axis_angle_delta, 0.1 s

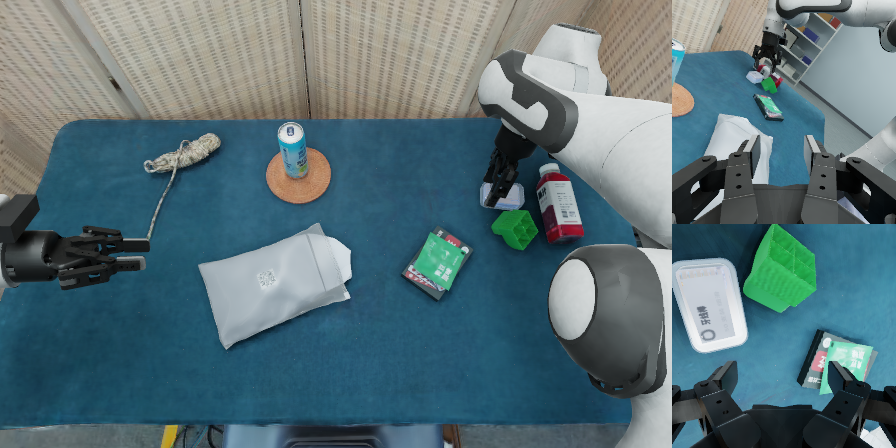R 611 -311 99, -38 14 -91, -89 22 41, 80. L 395 316 264, 14 -96 -26, -78 -27 56, 40. Camera 199 -2 858, 39 1 -92, 3 -100 0

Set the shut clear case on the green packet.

right position: 1.5 -1.7 -0.9; rotation: -0.29 -0.92 0.28 12.6; gripper: 8.0
left position: 0.0 0.0 0.0; gripper: 4.0
